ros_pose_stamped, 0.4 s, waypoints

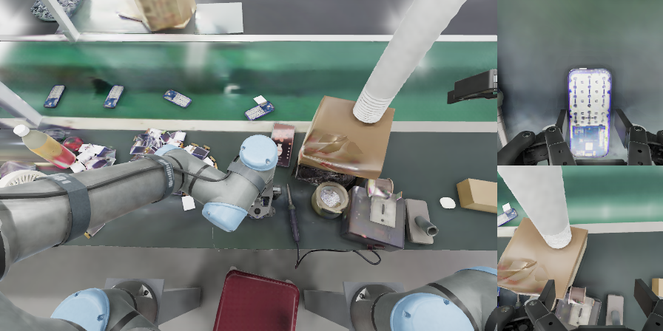R 373 -389 409, 46 -2 -89, -1 -100 1, 87. L 308 -7 22, 0 0 -100, 0 100 0, 55. Camera 72 7 750, 44 1 -90, 1 -100 -1
right_pose: {position: {x: 0.3734, y: -0.3893, z: 0.4091}, orientation: {x: 0.972, y: -0.005, z: 0.236, w: 0.008}}
right_gripper: {position: 0.0872}
left_pose: {position: {x: 0.3082, y: -0.0071, z: 0.0220}, orientation: {x: 0.002, y: 1.000, z: 0.001, w: 0.000}}
left_gripper: {position: 0.0552}

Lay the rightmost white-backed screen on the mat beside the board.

left_pose: {position: {x: 0.3332, y: 0.0574, z: 0.0572}, orientation: {x: -0.038, y: 0.999, z: 0.006, w: 0.028}}
left_gripper: {position: 0.0549}
